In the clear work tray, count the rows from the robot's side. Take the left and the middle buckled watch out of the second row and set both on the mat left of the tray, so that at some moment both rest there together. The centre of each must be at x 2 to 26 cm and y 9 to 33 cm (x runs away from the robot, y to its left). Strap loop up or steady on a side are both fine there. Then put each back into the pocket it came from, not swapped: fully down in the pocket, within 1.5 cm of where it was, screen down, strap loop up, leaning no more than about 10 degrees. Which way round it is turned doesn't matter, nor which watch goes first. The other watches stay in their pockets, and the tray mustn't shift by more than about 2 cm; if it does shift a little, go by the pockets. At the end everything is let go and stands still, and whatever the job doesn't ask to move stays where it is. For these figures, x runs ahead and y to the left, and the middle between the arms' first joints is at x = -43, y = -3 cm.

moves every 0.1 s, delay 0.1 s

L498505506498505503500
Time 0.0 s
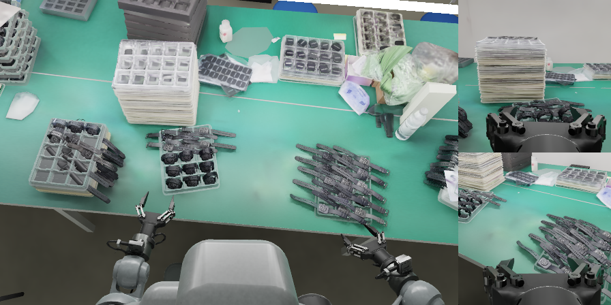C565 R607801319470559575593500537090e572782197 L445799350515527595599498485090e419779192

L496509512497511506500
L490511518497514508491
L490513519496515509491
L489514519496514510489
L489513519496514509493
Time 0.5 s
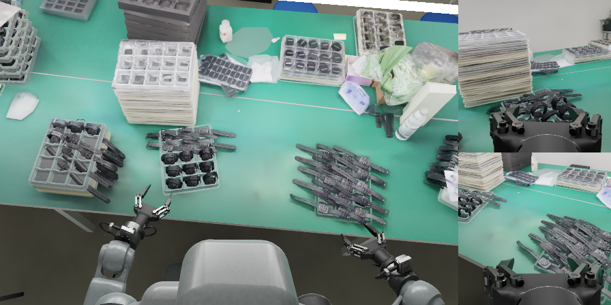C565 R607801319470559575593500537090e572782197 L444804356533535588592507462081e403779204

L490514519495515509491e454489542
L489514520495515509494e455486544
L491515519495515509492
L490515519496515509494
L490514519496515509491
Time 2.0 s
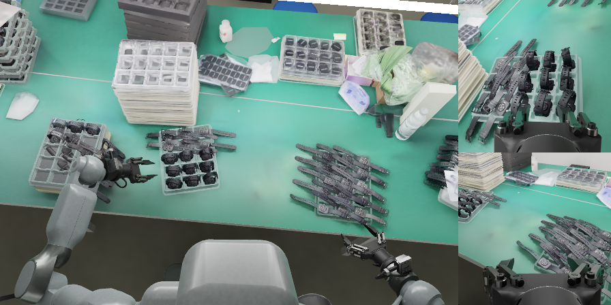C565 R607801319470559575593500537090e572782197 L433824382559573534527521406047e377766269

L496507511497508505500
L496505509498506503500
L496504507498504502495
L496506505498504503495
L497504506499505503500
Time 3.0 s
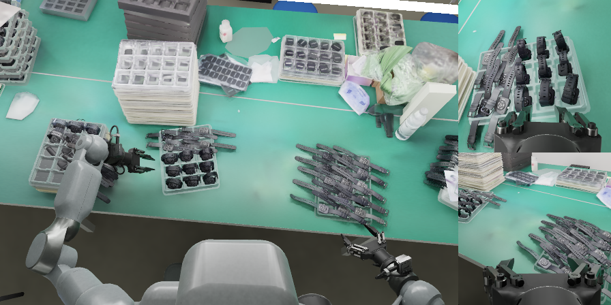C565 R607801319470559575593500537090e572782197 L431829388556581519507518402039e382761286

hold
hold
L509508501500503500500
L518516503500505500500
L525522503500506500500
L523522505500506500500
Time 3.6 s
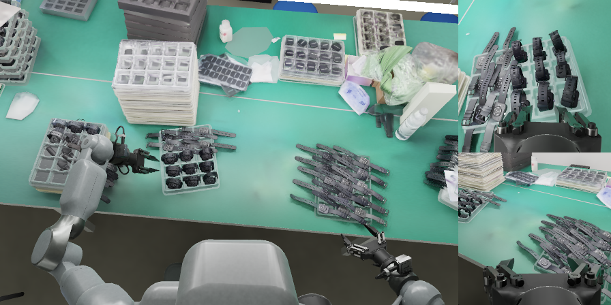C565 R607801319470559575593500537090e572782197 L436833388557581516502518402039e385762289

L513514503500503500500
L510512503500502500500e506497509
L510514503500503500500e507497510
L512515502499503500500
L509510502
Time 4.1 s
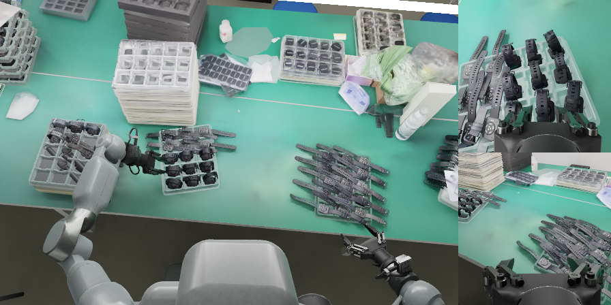C565 R607801319470559575593500537090e572782197 L444841390558581511495518402039e391763294

L505508503
L504508502
L505507502
L504506501
L504506501
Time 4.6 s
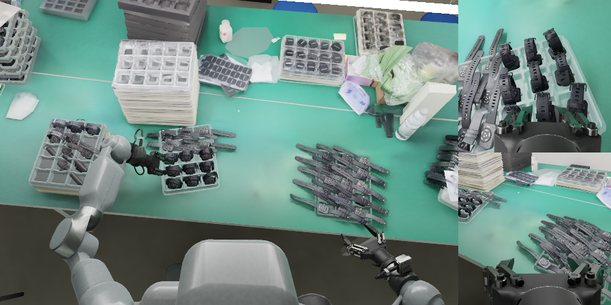C565 R607801319470559575593500537090e572782197 L447845390558581511494517402039e394764296

L504507501
L504507501
L502504500500500500461e499497502
L500502500500500500461e497496501
L498500501501500501474
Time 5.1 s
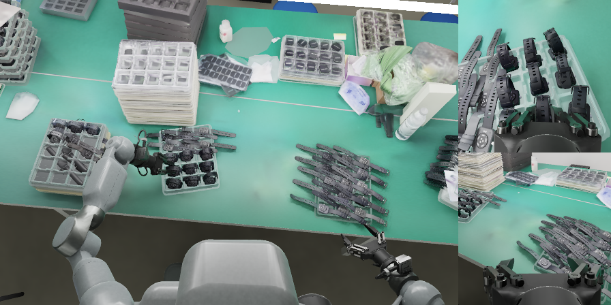C565 R607801319470559575593500537090e572782197 L450847391559580511494517402024e395765297

L498500501501500501480
L499500500500500500480
L499501500500500500480
hold
hold
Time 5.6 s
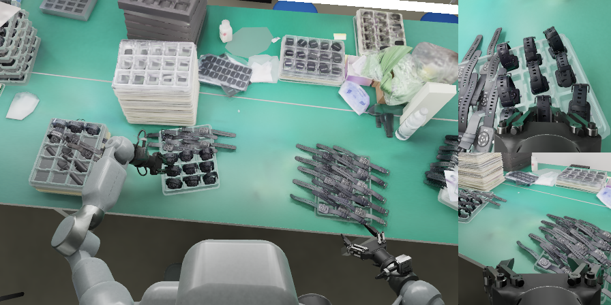C565 R607801319470559575593500537090e572782197 L449847391558581511494518402021e394764297

hold
L499495500500497500490
L497491500500494500490
L498480500500493500490
L500472500500493499490
L500466501501494499490
L497466500501494500490
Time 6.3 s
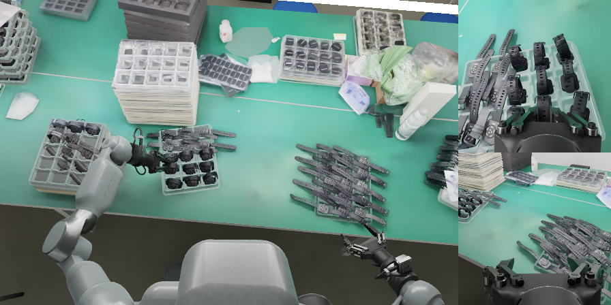C565 R607801319470559575593500537090e572782197 L447839391556581517505517402020e389763293

L487475501500495499490
L477485502500496499490
L467497504500497500490
L467501505500497500490
L467507505
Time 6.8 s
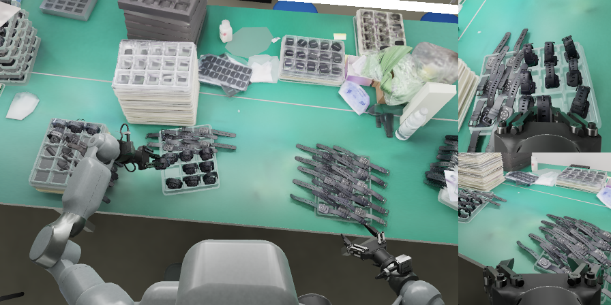C565 R607801319470559575593500537090e572782197 L437831393555581522513518402020e384760290

L467509505
L468514505
L471515505
L484510502
L487511501
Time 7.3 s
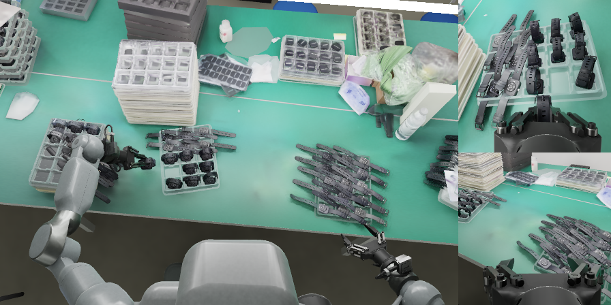C565 R607801319470559575593500537090e572782197 L422837395554581523514518403020e384759291

L489513502
L487514502
L491510502
L495508501
L498508501
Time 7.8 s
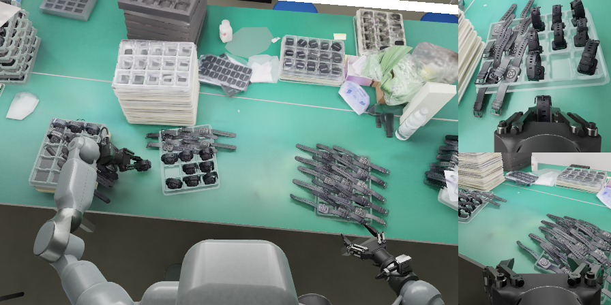C565 R607801319470559575593500537090e572782197 L417842395554581523514518403020e386759293

L499508501
L499507501
L499506501
L499506501
L499505501
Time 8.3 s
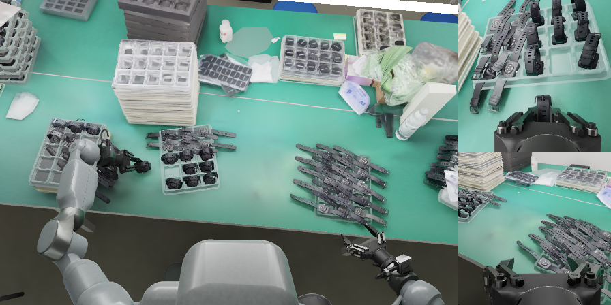C565 R607801319470559575593500537090e572782197 L417846396554581522514518403020e388760295

L499503501
hold
hold
hold
L501499500500500500519
L501499500500500500519
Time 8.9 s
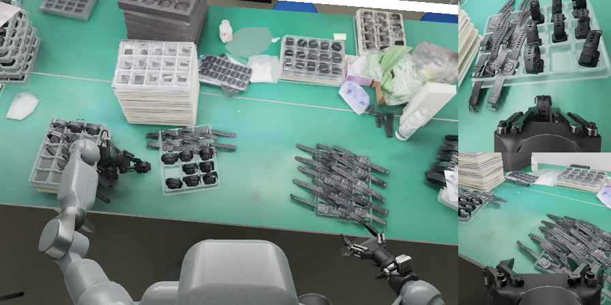C565 R607801319470559575593500537090e572782197 L416848396554581522514517403021e388760295

L499488500500500500516
L497476499500499500505
L502468499
L509467497
L523477495
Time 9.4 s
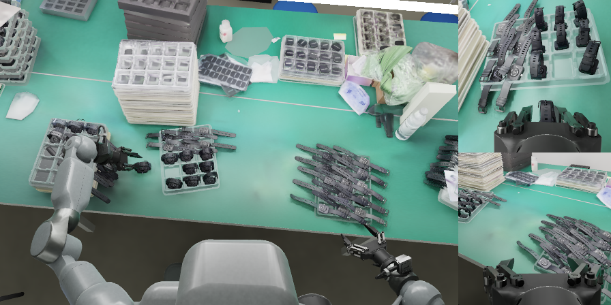C565 R607801319470559575593500537090e572782197 L416838396554581523516518403038e384758292

L531486494
L537495493
L536498493
L536500493
L537501492
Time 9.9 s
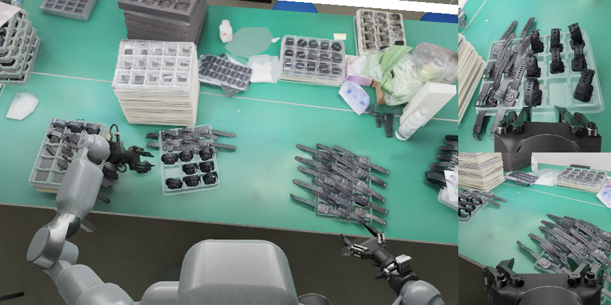C565 R607801319470559575593500537090e572782197 L431833394554581524516518403038e383759289

L523501494
L519501495
L518501496
L522501495
L516502496
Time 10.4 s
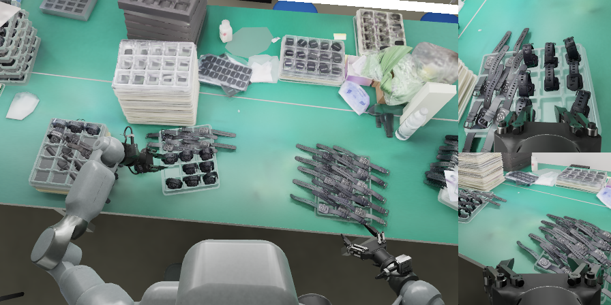C565 R607801319470559575593500537090e572782197 L443833392554581523515518403038e384762288

L512501496
L511501496
L510501497
L509502497
L508502497
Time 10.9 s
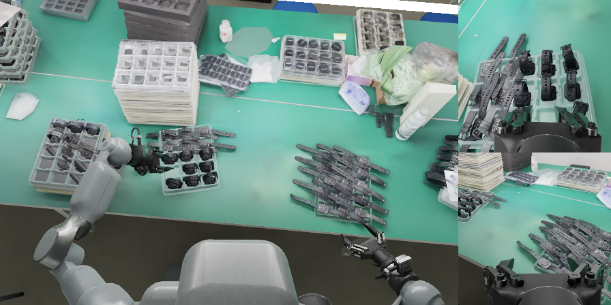C565 R607801319470559575593500537090e572782197 L448833391554581523515518403038e385763289

L509502496
L508501497
L505501497
L502501498
L501501498
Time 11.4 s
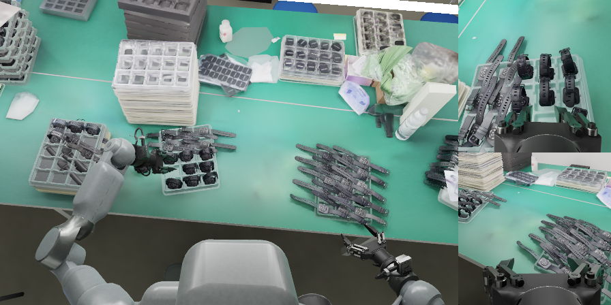C565 R607801319470559575593500537090e572782197 L451833390554581523515518403038e386764289

L501501498
L501501498
L501502498
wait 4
L507505502
L514510503
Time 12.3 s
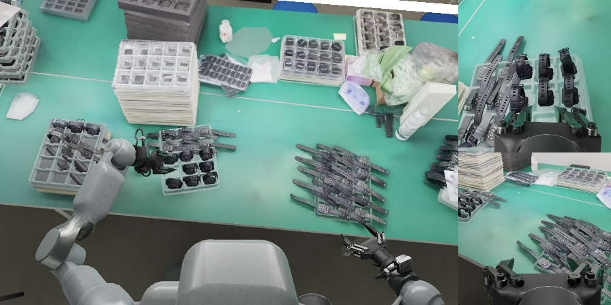C565 R607801319470559575593500537090e572782197 L452834390554581523515518403038e387764289

L519514504
L518515505500498500500
L511510503
L508510502
L507511504
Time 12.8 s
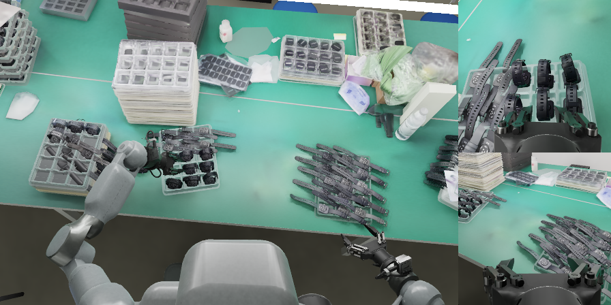C565 R607801319470559575593500537090e572782197 L460839392554581524516518403038e392767291

L510511503
L507508503
L504506503
L503505503
L503505503
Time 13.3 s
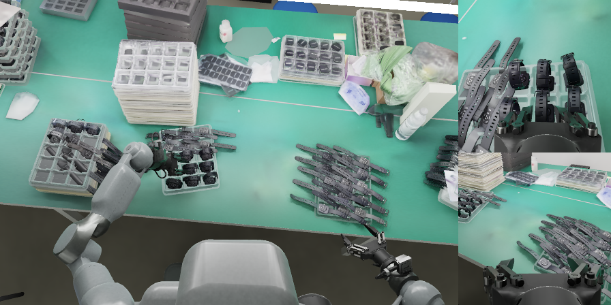C565 R607801319470559575593500537090e572782197 L464844393554581524517518403038e395769293

L503504503
L504504504
L503503504
L501501502500500500462
L499499502500500500462
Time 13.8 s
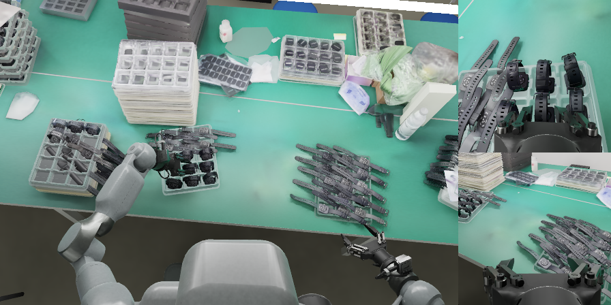C565 R607801319470559575593500537090e572782197 L466847393554581524516517403032e398770294

L499499502500500500474
L499499502500500500480
L499499501500500500480
L500499501500500500480
hold
L498494500
L497489499
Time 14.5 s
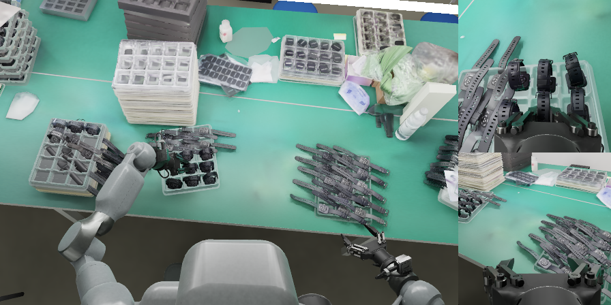C565 R607801319470559575593500537090e572782197 L466846394554581524516517403021e397769294

L497477501501501500490
L498469502
L496464501
L493465499
L482476495
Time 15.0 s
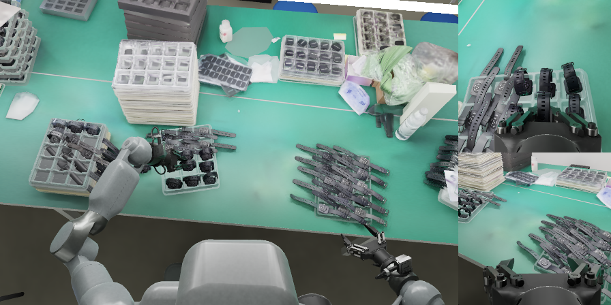C565 R607801319470559575593500537090e572782197 L464835393554581523515517403021e393766293

L473486492
L466496488
L467499487500501499490
L468500487
L467501487
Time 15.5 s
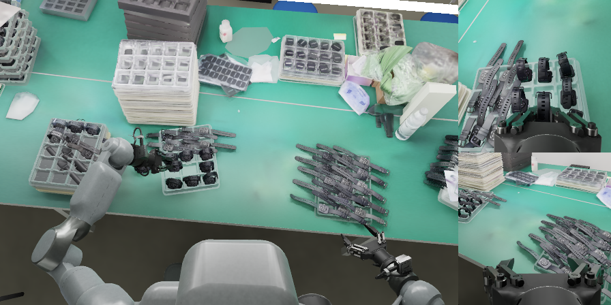C565 R607801319470559575593500537090e572782197 L449829388555580523514518403021e384762287

L467502487
L467503487
L468507488
L468511488
L469516488
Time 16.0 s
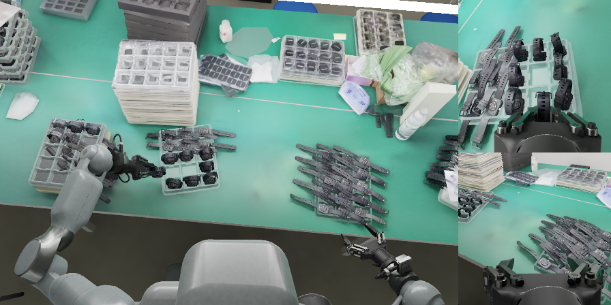C565 R607801319470559575593500537090e572782197 L433831382555580523514518403021e376759279

L471518489
L482512494
L487512496
L488514496
L487516495
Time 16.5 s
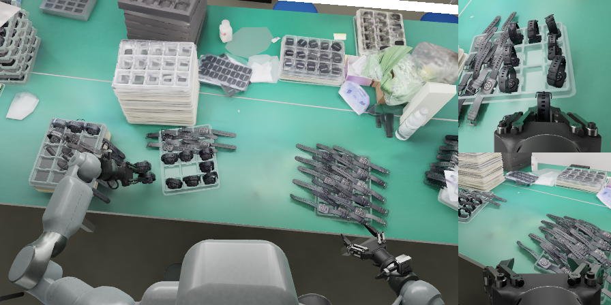C565 R607801319470559575593500537090e572782197 L423838379555580523514518403021e374759275

L490512496
L494510498
L497511498
L498511499
L499510498
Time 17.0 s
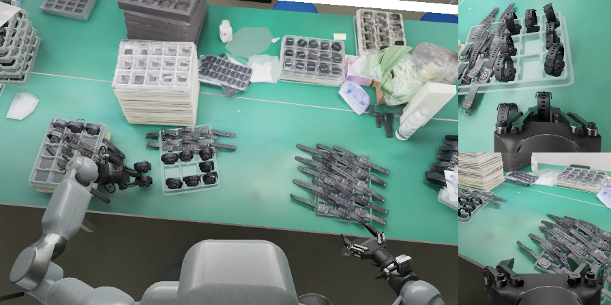C565 R607801319470559575593500537090e572782197 L419843377555580523514518403021e375760275

L498509499
L499509499
L499509499
L499505498
L499503498
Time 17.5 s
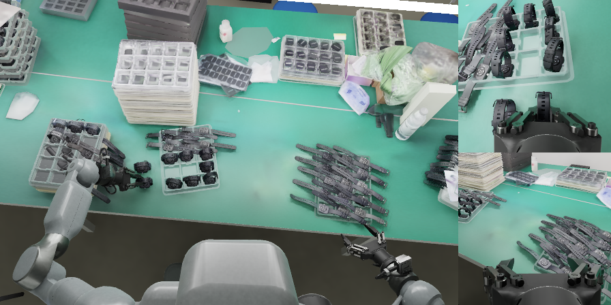C565 R607801319470559575593500537090e572782197 L419847377555580523514518403021e376761275

Le503504499
Le503504499
hold
hold
hold
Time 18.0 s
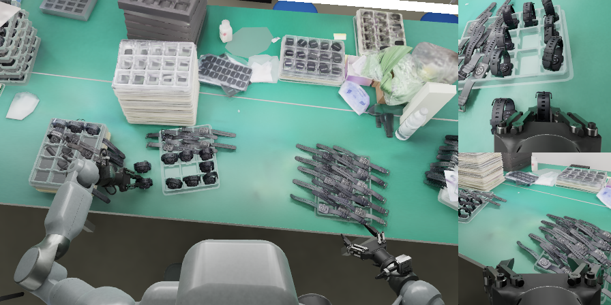C565 R607801319470559575593500537090e572782197 L419847377555580523515518403021e376762275

hold
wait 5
L500500500500500500519
L501500500500500500519
L499489500500500500515
L497479499
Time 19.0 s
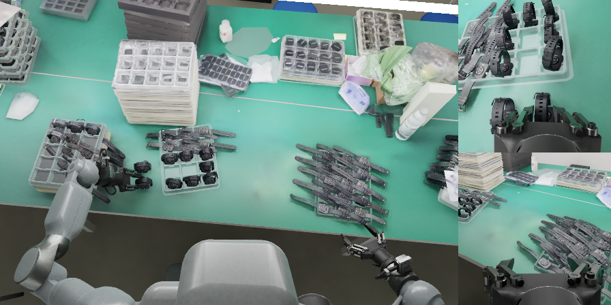C565 R607801319470559575593500537090e572782197 L419847377555580523515518403036e376762275

L491472503
L489471508
L484479517
L481488522
L486496515
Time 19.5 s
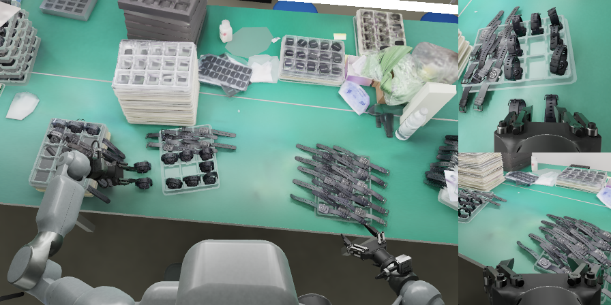C565 R607801319470559575593500537090e572782197 L414836381555580523514518403038e374758276

L488499513
L488500513
L488499514
L489499510
L491499508
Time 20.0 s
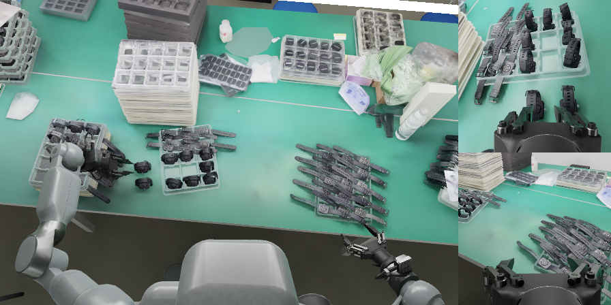C565 R607801319470559575593500537090e572782197 L408835387555580523514518403038e377757283

L493499508
L494500507e501492510
L495500506e500491509
L492500506
L493499506
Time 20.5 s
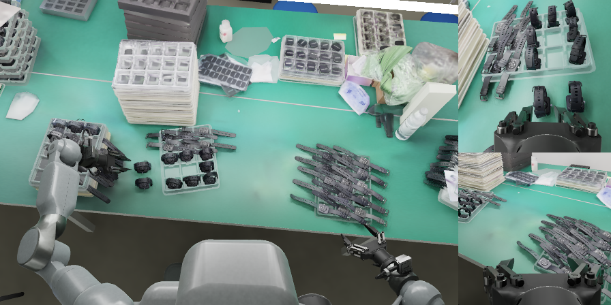C565 R607801319470559575593500537090e572782197 L405835391555580523514518403038e379755288

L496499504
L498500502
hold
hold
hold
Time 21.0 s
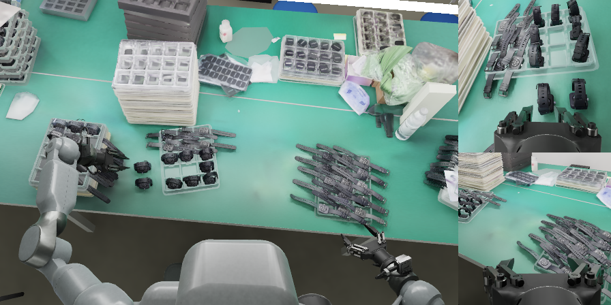C565 R607801319470559575593500537090e572782197 L404834392555580523515518403038e380755290

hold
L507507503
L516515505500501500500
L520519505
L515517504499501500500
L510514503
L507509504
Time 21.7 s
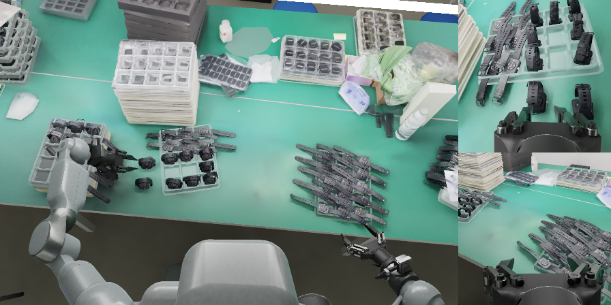C565 R607801319470559575593500537090e572782197 L411842394555581522513517402038e384757293

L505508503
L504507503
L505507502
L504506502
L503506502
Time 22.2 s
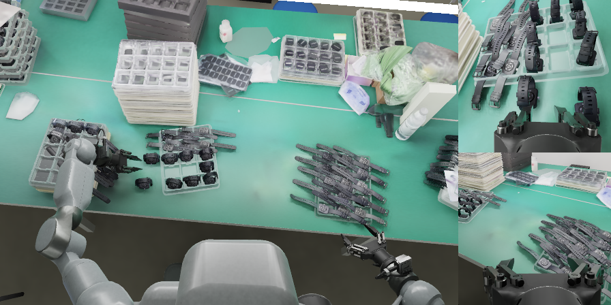C565 R607801319470559575593500537090e572782197 L414845395555581522513517402038e387758295

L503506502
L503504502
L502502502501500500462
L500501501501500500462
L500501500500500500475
